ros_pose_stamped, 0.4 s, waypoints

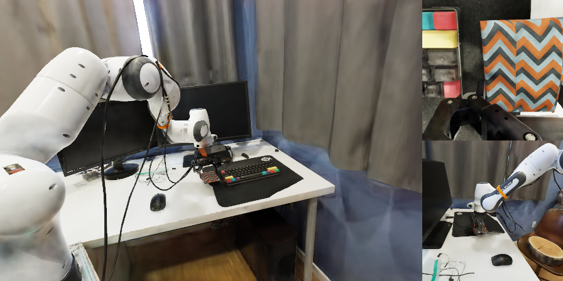R 659 248 36, 6 -1 -100, -87 48 -6, 80. Camera 61 -472 533, 63 71 -32, 72 -68 -9
pose: {position: {x: 0.6587, y: 0.2476, z: 0.0359}, orientation: {x: -0.509, y: 0.860, z: -0.019, w: 0.023}}
gripper: {position: 0.0800}

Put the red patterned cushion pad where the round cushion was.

pose: {position: {x: 0.5135, y: 0.3366, z: 0.0881}, orientation: {x: -0.505, y: 0.863, z: -0.025, w: 0.013}}
gripper: {position: 0.0618}
